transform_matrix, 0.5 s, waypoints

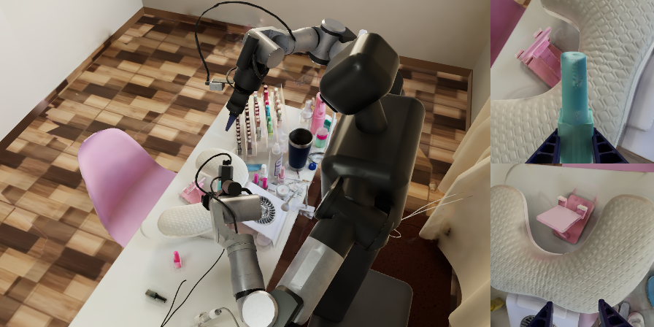R 442 -78 311, 32 37 -87, 22 -93 -31, 36. L 379 127 195, 45 -53 -72, -87 -46 -20, 24. Camera 12 745 1217, 26 -59 -76, -91 -41 0
right matrix: 0.921 0.224 0.318 0.442 0.098 -0.925 0.366 -0.078 0.376 -0.306 -0.875 0.311; gripper: 0.036
left matrix: 0.222 -0.867 0.446 0.379 -0.715 -0.456 -0.530 0.127 0.663 -0.202 -0.721 0.195; gripper: 0.024

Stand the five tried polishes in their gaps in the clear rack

right matrix: 0.920 0.224 0.321 0.442 0.098 -0.926 0.364 -0.078 0.378 -0.304 -0.874 0.312
left matrix: 0.231 -0.782 0.578 0.438 -0.358 -0.621 -0.697 -0.002 0.905 -0.045 -0.423 0.218; gripper: 0.000
